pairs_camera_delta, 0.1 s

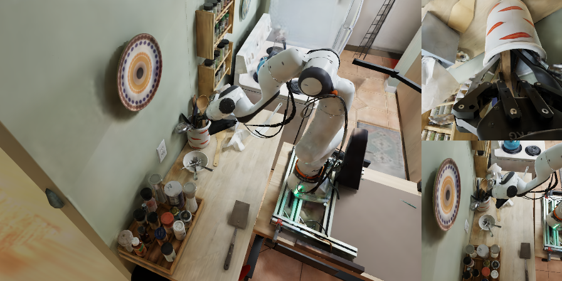R -36 -129 1402, -31 6 95, -88 35 -31, 21. Camera 1193, 0 -66 -75

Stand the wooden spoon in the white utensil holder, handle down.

position x=-5 y=+6 z=+10 rotation rx=-0.4 ry=-0.2 rz=+0.3 grip=-21
